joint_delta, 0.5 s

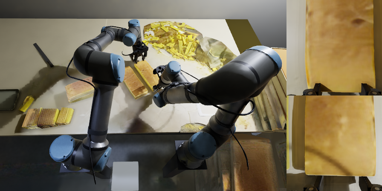R joints -55 -101 -137 -18 89 6, 445 -175 21, 22 12 -97, 49 -87 0, 58. L joints -104 -142 -59 -79 80 137, 684 -39 19, -23 -12 -97, -49 87 1, 58. Camera -187 -28 988, 51 -3 -86, -2 -100 2

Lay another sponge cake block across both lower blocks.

R502523488489499502501 L511484544472502511501
